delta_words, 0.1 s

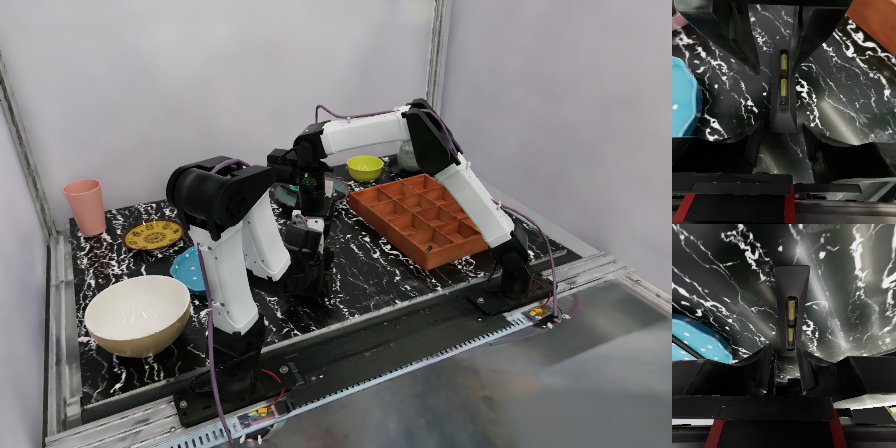R -57 644 996, 1 99 13, 99 1 -13, 38. L -56 686 916, 13 47 87, 99 -2 -14, 60. Camera 705, 0 51 86, 100 0 0

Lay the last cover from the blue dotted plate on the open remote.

R right 11 up 30 away 13 tipnear 1 ccw 3 tipleft 11 open 2 L open 1
